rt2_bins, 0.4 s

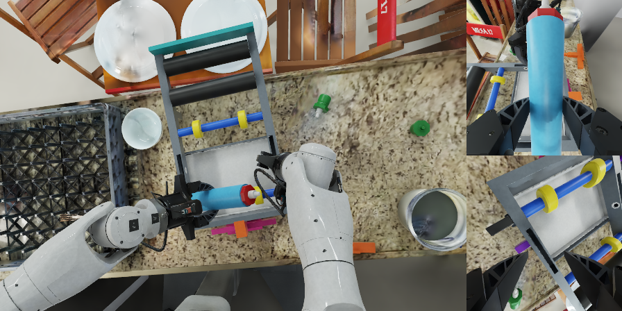R 457 -210 147, 4 28 -96, 29 92 28, 64. L 366 -53 241, 12 -58 -80, -98 -21 0, 52. Camera 476 -204 1101, 0 12 -99, 1 -99 -12

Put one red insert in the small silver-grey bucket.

0 115 143 172 163 201 67 74 128 128 128 128 128 128 225
